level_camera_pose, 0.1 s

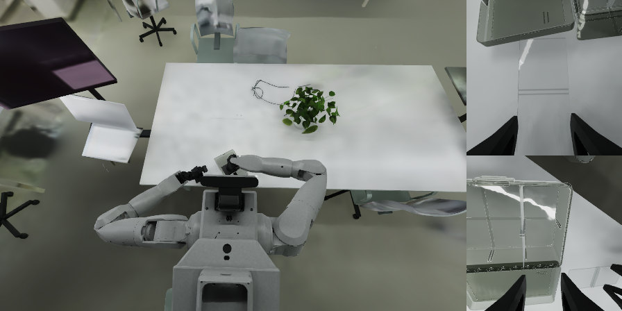R -38 1220 389, -16 99 2, -84 -13 -52, 31. L -205 1293 400, 58 73 36, 42 11 -90, 46. Camera 1339, -1 92 38, 100 1 0
R490805347484599502416487448031 L449823350558573536542511410046

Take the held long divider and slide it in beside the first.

R489803348480598504417486447032 L448820350563569536530522407043
